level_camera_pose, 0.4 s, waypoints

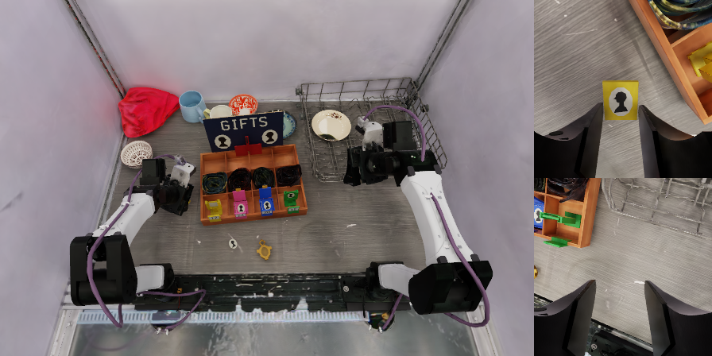R 235 766 440, -34 80 50, 93 19 33, 48. L -299 918 429, 20 87 46, 89 4 -45, 33. Camera 978, -2 87 50, 100 2 0
R559692360466580550593519533048 L425729357520587546589504455033

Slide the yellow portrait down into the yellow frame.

R544688367449574544585533541044 L436716364526574562589507454000
